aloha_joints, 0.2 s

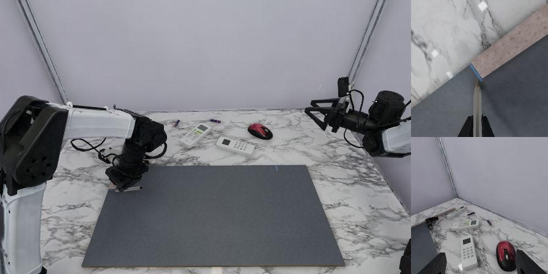R joints -5 108 49 59 -59 12, 453 -301 211, 60 80 1, 79 -59 -19, 67. L joints -32 117 82 -66 -20 -85, 309 274 46, 3 40 -92, 78 -59 -23, 7. Camera -186 36 656, 76 -2 -65, -3 -100 -1
[-0.556, 2.047, 1.425, -1.153, -0.354, -1.484, 0.08, -0.093, 1.881, 0.863, 1.030, -1.028, 0.206, 0.71]

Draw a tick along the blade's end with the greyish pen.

[-0.560, 2.040, 1.425, -1.138, -0.329, -1.485, 0.00, -0.093, 1.881, 0.863, 1.030, -1.028, 0.206, 0.72]
